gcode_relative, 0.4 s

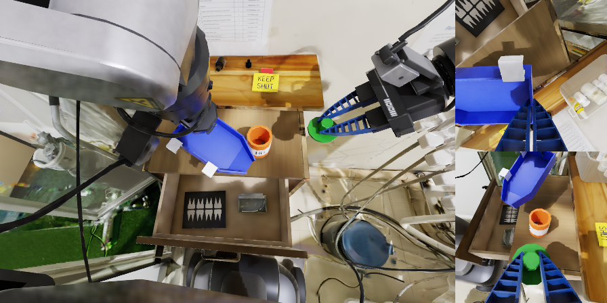R 348 -150 108, -12 76 -64, 99 15 0, 22. L 344 123 130, 33 22 -92, 42 83 35, 3. Camera 135 -10 444, 39 13 -91, 10 -99 -9

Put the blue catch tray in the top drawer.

T1 G91 G1 X3.3 Y28.5 Z-3.4 A0.0 B0.0 C0.0 S0.0
T2 G91 G1 X-36.8 Y19.0 Z-21.1 A-2.8 B3.2 C7.0 S0.0
